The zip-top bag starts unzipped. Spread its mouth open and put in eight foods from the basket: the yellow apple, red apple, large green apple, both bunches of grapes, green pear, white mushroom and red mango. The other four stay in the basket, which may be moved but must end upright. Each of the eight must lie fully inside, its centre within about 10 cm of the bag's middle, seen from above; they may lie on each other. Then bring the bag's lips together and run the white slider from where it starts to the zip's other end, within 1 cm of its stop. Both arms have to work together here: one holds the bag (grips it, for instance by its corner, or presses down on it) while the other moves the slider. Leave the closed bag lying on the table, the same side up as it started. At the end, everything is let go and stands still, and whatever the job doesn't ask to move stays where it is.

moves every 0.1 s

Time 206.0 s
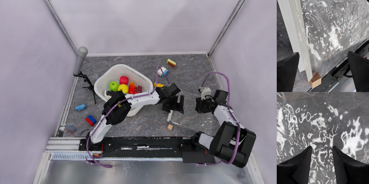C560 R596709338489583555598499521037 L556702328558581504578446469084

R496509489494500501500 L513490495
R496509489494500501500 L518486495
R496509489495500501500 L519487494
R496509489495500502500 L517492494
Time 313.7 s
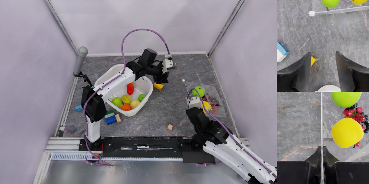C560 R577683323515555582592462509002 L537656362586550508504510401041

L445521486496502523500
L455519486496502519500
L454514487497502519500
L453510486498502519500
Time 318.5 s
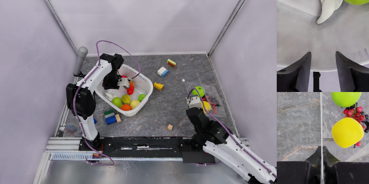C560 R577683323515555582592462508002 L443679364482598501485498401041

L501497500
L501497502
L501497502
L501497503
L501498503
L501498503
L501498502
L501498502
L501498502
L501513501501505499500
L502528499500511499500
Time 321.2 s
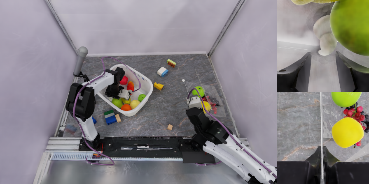C560 R577683323515555582592462508002 L443702362483599504467499406041

L497518496497502501500
L498516495496502501500
L498514495496502501500
L498513495496502501500
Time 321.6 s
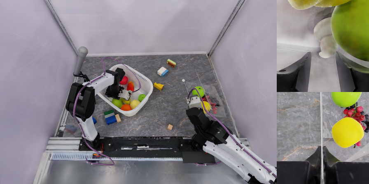C560 R577683323515555582592463508002 L443703363484599505466499406041

L498513495496502501500
L498513494496502501500
L498512494496502501500
L498508496497501501500
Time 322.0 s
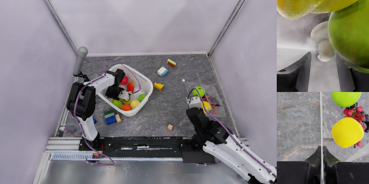C560 R577683323515555582592463508002 L443705362483598503465497407041

L499505498
L499504498
L499504498
L499503498
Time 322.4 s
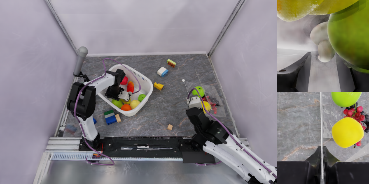C560 R577683323515555582592463508002 L443705362482598503464496407041

L499503498
L500503498
L500503498
L500503498
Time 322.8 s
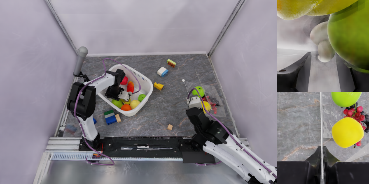C560 R577683323515555582592463508002 L443705362482598503464496407041

L500503498
L500503498
L500503498
L500505498499500500495
L500507498499500500495
L500507498499499500460
L501507498499499499463
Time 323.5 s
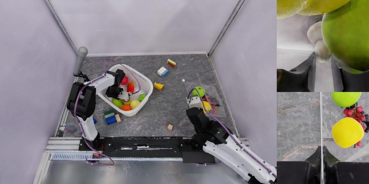C560 R577683323515555582592463508002 L442705362481598503464495407023

L502507499500499499477
L502506498500499499478
L502506498499499499478
L502506498499499499478
L505492501
L508479503
L512462507
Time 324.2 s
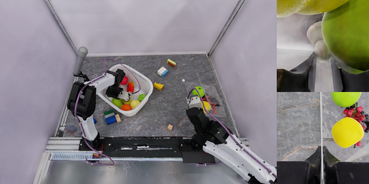C560 R577683323515555582592462508002 L442705362481598501464494407023

L515446511
L521431511502497496490
L525427506501495495490
L530437494500490490490
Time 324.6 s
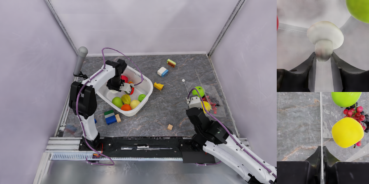C560 R577683323515555582592462508002 L448688369484599506465500406023

L533448486498486486490
L535457479497482482490
L539458479498480479490
L543457482500479477490
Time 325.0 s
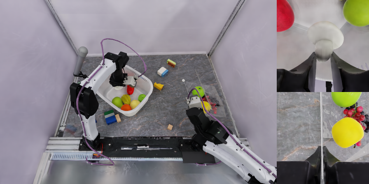C560 R577683323515555582592462508002 L457678367498600504478503403023

L545457482501479476490
L546455483501479476490
L546453484502479475490
L547451485503478474490
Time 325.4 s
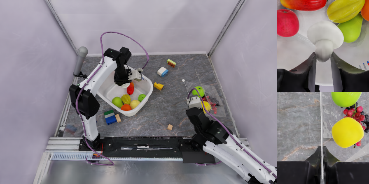C560 R577683323515555582592462508002 L467672364513599504494505400023

L548452485503478473490
L549452485503478474490
L552448488504477473490
L553447490502476475490
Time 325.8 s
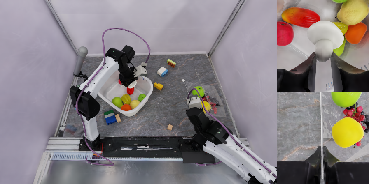C560 R577683323515555582592462508002 L480667360529596506517501401023

L552448490498476476490
L552453490495475478490
L551463489490475480490
L550475485486476482490
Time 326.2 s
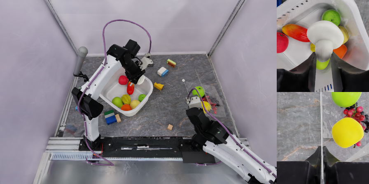C560 R577683323515555582592462508002 L493658359542590510537493407023

L550478483484476483490
L549475483485476482490
L551470485486476481490
L552468486487476480490
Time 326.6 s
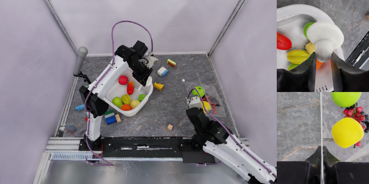C560 R577683323515555582592462508002 L505659355547588505555475420023

L554467489488476480490
L555468489488476480490
L556467491488476479490
L556466491489476479490
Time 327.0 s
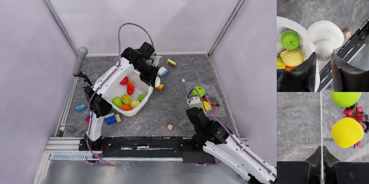C560 R577683323515555582592462508002 L518658352554584505568460439023

L556465492489476479490
L556468492488476479490
L555472492487477479490
L554477492488476479490
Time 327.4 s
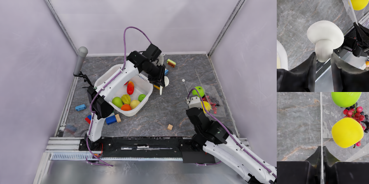C560 R577683323515555582592462508002 L531656350562578508574445461023

L554479492489476479490
L555477493493475478490
L555468495497473477490
L552462498501473476490
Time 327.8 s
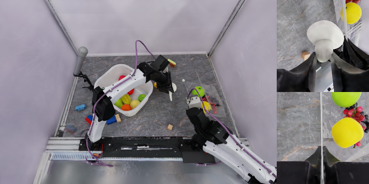C560 R577683323515555582592462508002 L544667345564576511577437485023

L546455501503474475490
L539451504505477476490
L528447507506483478490
L524446508506485480490
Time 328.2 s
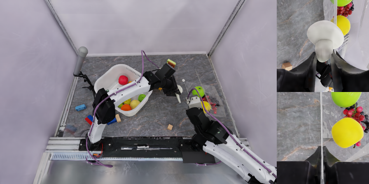C560 R577683323515555582592462508002 L553669344567572521573432499023

L521448505506487481490
L520451502505489483490
L519453499505491484490
L517452499505492484490
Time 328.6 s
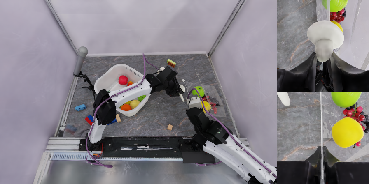C560 R577683323515555582592462508002 L558669344569567527569428506023

L516455501505492485490
L515458500505492486490
L515457500505492486490
L513458499505494487490
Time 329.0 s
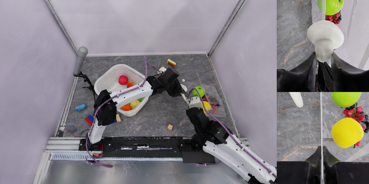C560 R577683323516555582592462508002 L560668344569565531566425510023

L510459500505495488490
L508459501505497488490
L507459501505497489490
L506459500505498489490
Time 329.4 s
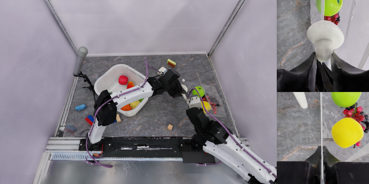C560 R577683323516555582592462508002 L561669344569564533565425511023

L506458500505498489490
L505460500504499490490
L504464499504499492490
L502474499503500494490
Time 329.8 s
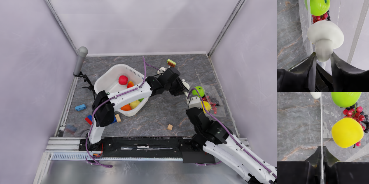C560 R577683323516555582592462508002 L562661344573558536559420510023

L502486500502500497490
L502496501
L501501502
L501501501
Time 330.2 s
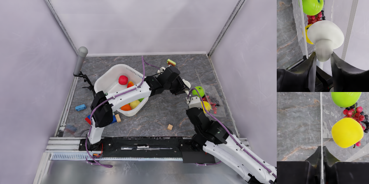C560 R577683323516555582592462508002 L562658344574556537557418509023

L501502501
L501504501
L500506500
L500507500
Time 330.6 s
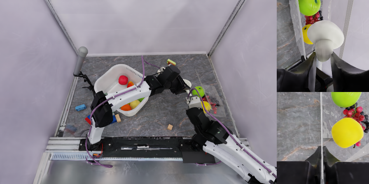C560 R577683323516555582592462508002 L563656344575555537556418508023

L500508500
L500508500
L500508500
L512516501
L525523502500502502490
L524521502
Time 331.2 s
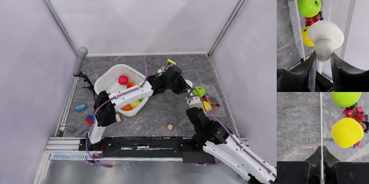C560 R577683323516555582592462508002 L565658345575555537557418508023

L527524500
L526520500
L521509502
L520511501
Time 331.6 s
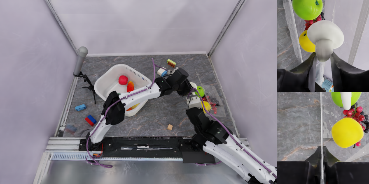C560 R577683323516555582592462508002 L574666345575557535558419507023

L517514501
L518513502
L514511501
L510512500
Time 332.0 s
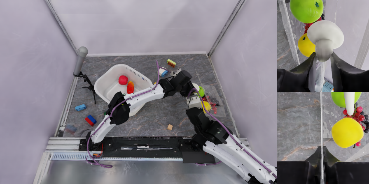C560 R577683323516555582592462508002 L579669346575556535558419507023

L508509500
L508507501
L508508501
L509509500
